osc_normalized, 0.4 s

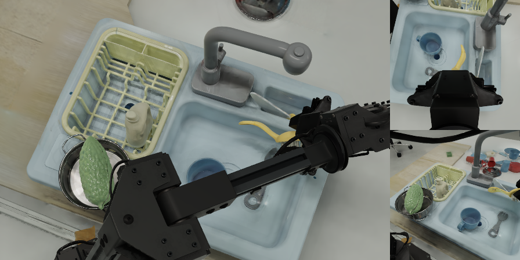R 268 -187 151, 2 52 -85, 99 9 7, 31. Camera 5 -148 844, 31 12 -94, 35 -94 0

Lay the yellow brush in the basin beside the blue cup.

[-0.092, 0.258, -0.298, 0.183, -0.068, -0.056, 1.00]
